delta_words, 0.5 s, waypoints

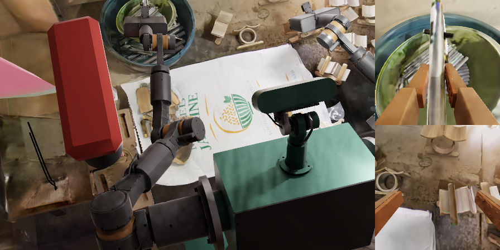R 406 1361 921, -22 78 58, 94 0 34, 72. L -152 1354 918, -10 65 76, 99 8 6, 15. Camera 1524, 0 94 35, 100 0 0

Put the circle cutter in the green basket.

R right 0 close 1 L left 2 down 31 away 6 tipaway 0 close 15
